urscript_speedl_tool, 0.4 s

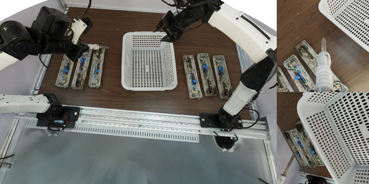R 95 523 494, -55 80 21, 68 59 -45, 44. L -205 500 411, 35 74 57, 73 17 -66, 19. Camera 776, 1 92 40, 100 -1 0

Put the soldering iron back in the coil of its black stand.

speedl(in_tool([-0.001, -0.001, -0.001, 0.00, 0.00, 0.00]), a=5) # right
rq_move(130) # right
speedl(in_tool([0.048, 0.106, 0.075, 0.12, 0.22, -0.25]), a=5) # left
rq_move(255) # left
